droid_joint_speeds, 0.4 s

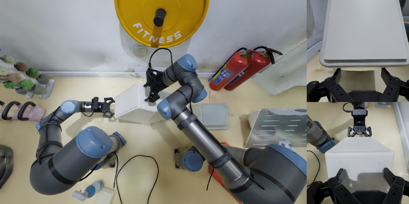R joints -51 -77 -103 -67 122 -52, 369 -4 418, -7 61 -79, 99 11 0, 87. L joints -44 -83 -129 -121 44 159, 348 200 215, 10 -94 -31, -99 -10 0, 88. Camera 72 -47 1022, 37 -1 -93, 1 -100 1

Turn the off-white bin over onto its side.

[0.08, 0.18, -0.22, 0.33, -0.15, -0.10, 0.00, 0.15, -0.26, -0.09, 0.35, 0.15, 0.05, 0.00]
